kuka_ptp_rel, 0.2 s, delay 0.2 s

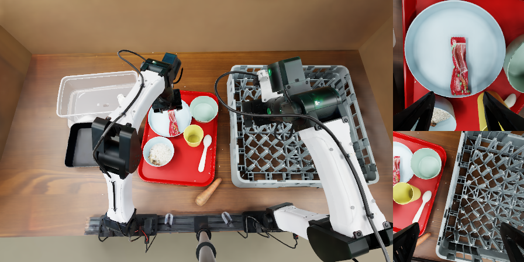R joints 13 82 93 -76 3 2, 305 -183 295, 41 7 -91, 18 -98 0, 95. L joints -18 126 111 -75 0 -26, 408 106 116, 1 0 -100, 12 -99 0, 57. Camera 34 8 862, 35 -1 -94, -3 -100 0

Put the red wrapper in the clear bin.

L: PTP_REL {A1 0.11, A2 0.05, A3 0.29, A4 -0.25, A5 0.15, A6 -0.05}
L: GRIP(57.1)
